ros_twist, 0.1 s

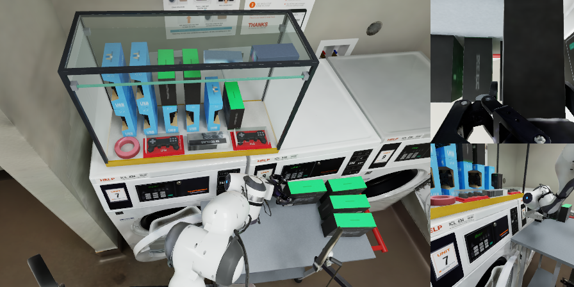R 526 -467 -88, 6 -92 -40, 100 7 -1, 74. Camera 4 -12 1028, 58 -8 -81, -5 -100 7

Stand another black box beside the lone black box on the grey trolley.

twist: {linear: {x: -0.002, y: 0.035, z: 0.012}, angular: {x: 0.00, y: 0.00, z: 0.00}}
gripper: {position: 0.074}
